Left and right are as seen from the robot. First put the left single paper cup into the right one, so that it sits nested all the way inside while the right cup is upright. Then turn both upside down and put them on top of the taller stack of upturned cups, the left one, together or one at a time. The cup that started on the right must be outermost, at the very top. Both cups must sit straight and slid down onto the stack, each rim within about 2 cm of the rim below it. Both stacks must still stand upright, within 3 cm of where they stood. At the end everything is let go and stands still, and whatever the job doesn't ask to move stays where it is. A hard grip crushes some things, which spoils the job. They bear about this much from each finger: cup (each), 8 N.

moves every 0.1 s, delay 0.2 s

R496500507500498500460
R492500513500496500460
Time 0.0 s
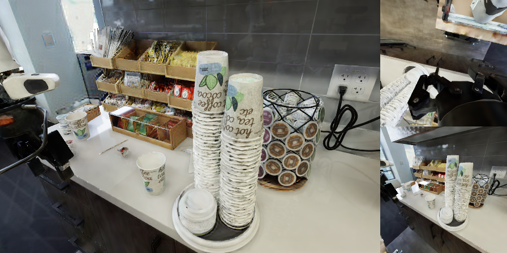C528 R428573335517598496409517538088e333497253

R484500526500494500460
R478500537500493500460
R471500552500492499464
R466500561500491499473
R462500570500489500482
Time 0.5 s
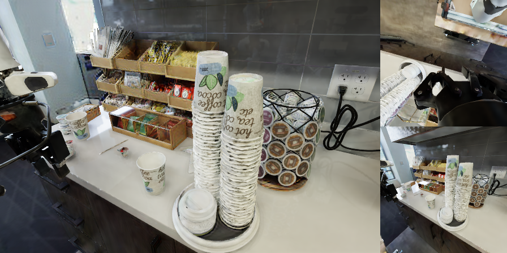C528 R425573340518598496407518533057e335497252

R459500576500488500491
R458500579500487500500
R458501580499486500500
R458502581499484501500
R457503582498483501500
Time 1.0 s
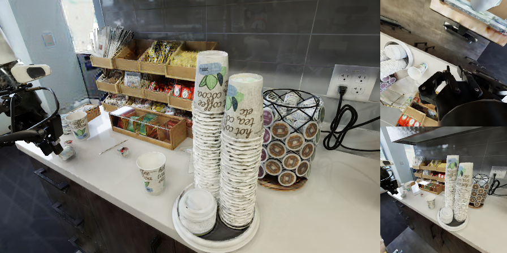C528 R409574366521598501403520515030e344490259

R457504582498482501500
R456505583498482501500
R456506583499481501500
R456507584499480501500
R458508583498478500500
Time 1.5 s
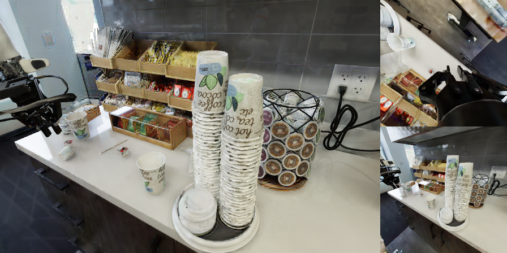C528 R393575393521598505403522491030e353483276

R459508583498476500500
R460509584498475499500
R460511585498474499500
R462513581498475499500
R464515577499476499500
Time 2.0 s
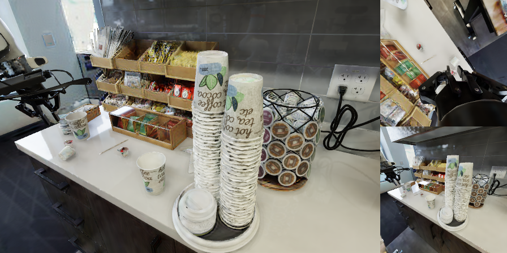C528 R376579420520598510409522465030e360481299

R470516566499479499500
R475516557499482499500
R483515543499486499500
R489514532500490500500
R494508521500494500500
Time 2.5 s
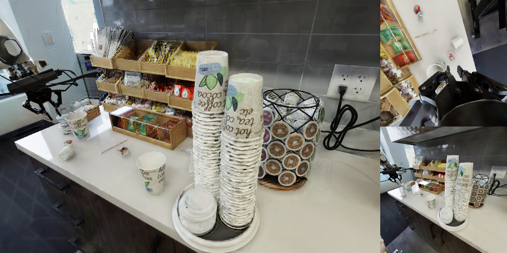C528 R363585442518598513421522443030e365485320

R498502514501496499500
R499497510501497499500
R499495507501497499500
R498495506501497499500
R499496506
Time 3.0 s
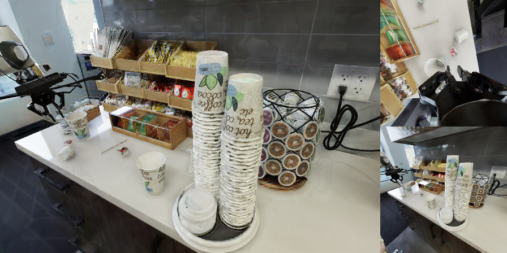C528 R361589447517598513424521439030e367487326

R499497505
R499498503
hold
hold
hold
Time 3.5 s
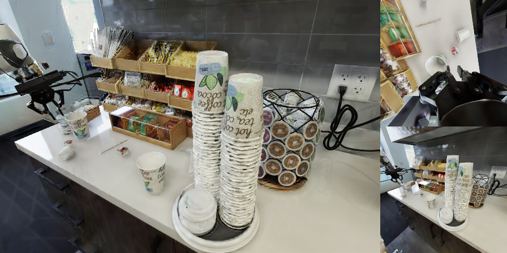C528 R361588449517597515426523437030e367488327

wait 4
R502499505
R503498510
R505506515
R506515517
R508524514
R508529511
R508526509
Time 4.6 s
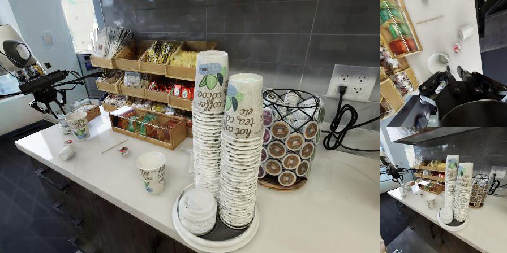C528 R361588452517597516426523437030e367489329

R506521507
R505511505
R503504504
R503500503501503500500
R503498502502503500500
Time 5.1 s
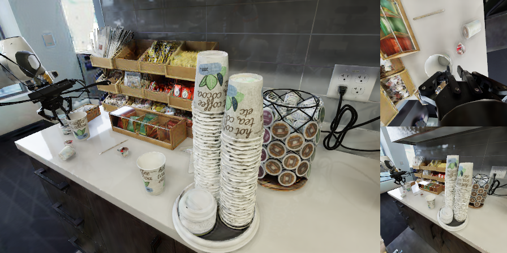C528 R363598455517598514427522435030e369492335

R503499501501503500500
R503500500
R502500500
hold
hold
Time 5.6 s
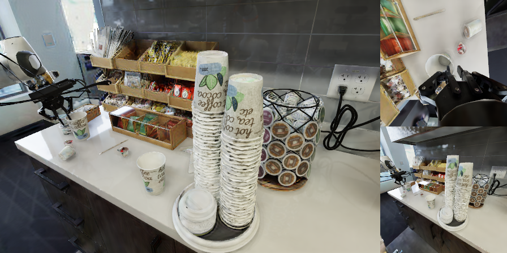C528 R364598455517598514426522436030e369492335

hold
hold
hold
hold
hold
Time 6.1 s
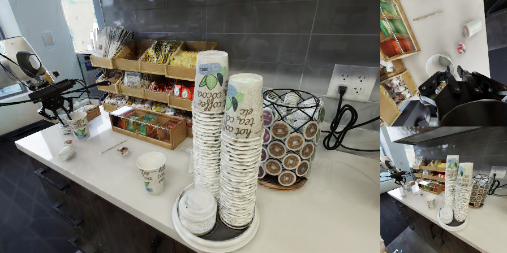C528 R364598455517598514425522437030e369492335

hold
R501500500500500500476
R501500500500499500476
R500500500500499500479
R500500499500499500489
hold
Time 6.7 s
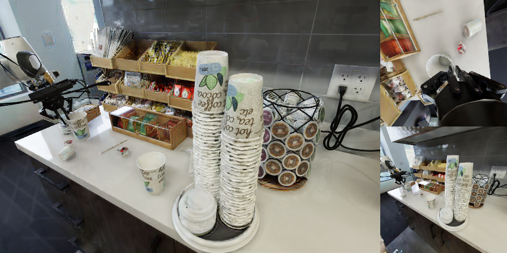C528 R364598455517598514425522437013e369492335

hold
hold
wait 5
R500494499
R500488499
R501474498
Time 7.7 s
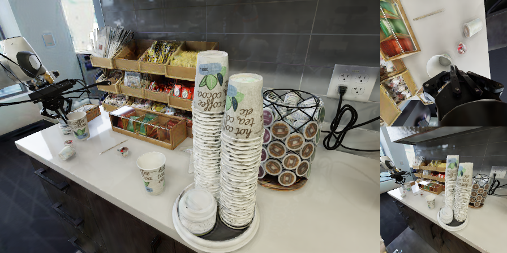C528 R364598456517597514425522437006e369492335

R501461498
R506444492
R510433486
R524431473
R536434461
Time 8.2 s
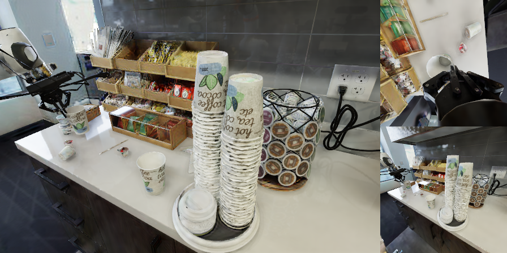C528 R365590456518597516427524437006e369491333

R549447449
R556459440
R560473433
R560481430
R559486429
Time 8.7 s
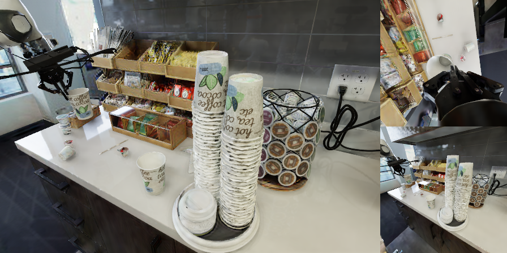C528 R382566444518597516426525437006e367483315

R557489430
R557492431
R556493433
R556496435
R556497437
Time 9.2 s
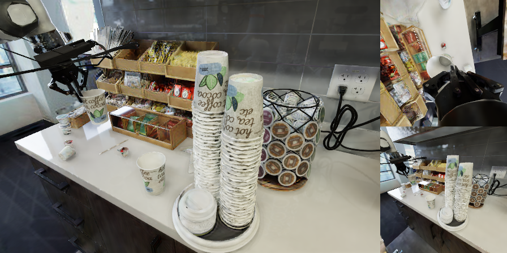C528 R408561420519597513426523437006e364480298

R556498439
R556499441
R556501443503500502500
R557502444
R554503447
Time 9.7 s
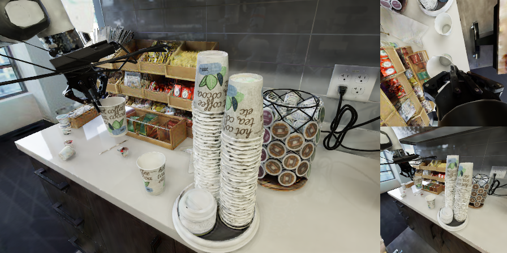C528 R432561396518597513426522437006e361480286

R552504450
R544504458
R538505465
R527506476
R520506484
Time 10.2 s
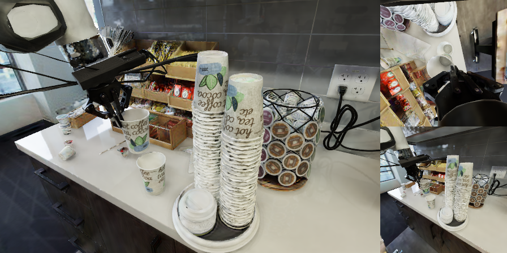C528 R454563376517598514425522437006e362481281

R512504493
R507502498
R505500501
R504500502
R504499502
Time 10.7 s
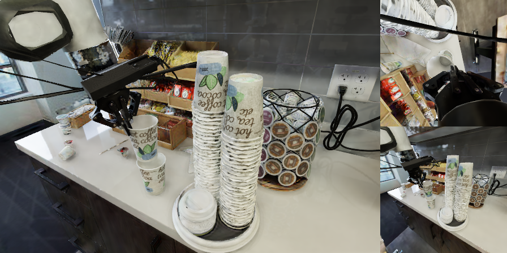C528 R459565370517597515425522437006e362481280

R504499501
R504499501
R503500501
R502499502
R501499503
R500498503
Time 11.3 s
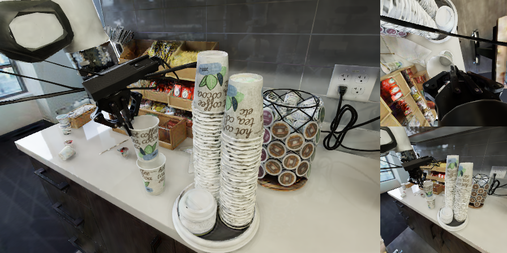C528 R460565370517597515426523437006e362481280

R500498503
R500499502
hold
hold
hold
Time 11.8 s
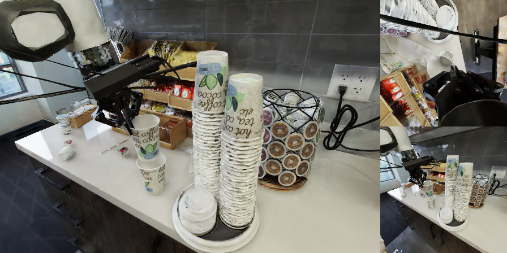C528 R460565371517597515426523437006e363481281

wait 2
R501504500
R503508502
R504517503
R505524503
R504534503
R502542501
R501546499
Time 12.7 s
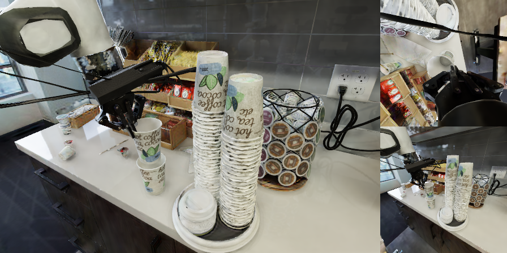C528 R462569372517598514425522437006e364480283

R500547498
R499542498
R499536498
R498528498
R498522498
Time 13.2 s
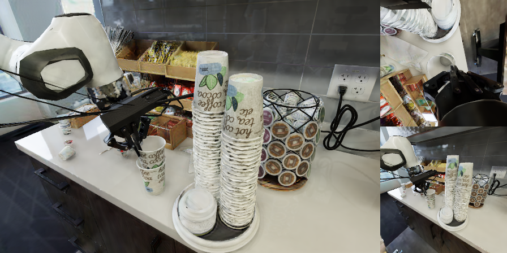C528 R462585372517598514425521437006e368480289

R498513498501500499520
R498507498501500499520
R498503498501500499517
R498502498501500499508
R497502498
